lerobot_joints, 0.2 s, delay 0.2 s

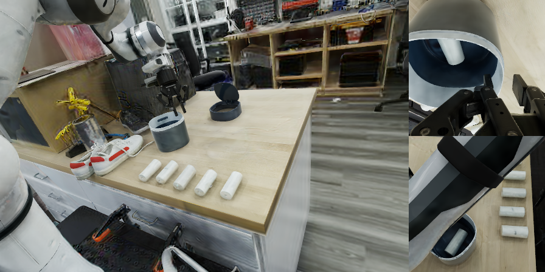R joints 3 44 20 -80 -27 97 155, 613 130 113, -27 -33 -90, 80 -60 -2, 30. Camera -21 -418 433, 71 52 -48, 48 -85 -22
{"j1.pos": 3.2, "j2.pos": 44.3, "j3.pos": 19.7, "j4.pos": -79.9, "j5.pos": -27.2, "j6.pos": 96.8, "j7.pos": 155.2, "grip.pos": 34}

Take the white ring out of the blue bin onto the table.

{"j1.pos": 5.0, "j2.pos": 42.9, "j3.pos": 16.3, "j4.pos": -83.6, "j5.pos": -26.0, "j6.pos": 101.0, "j7.pos": 155.2, "grip.pos": 34}
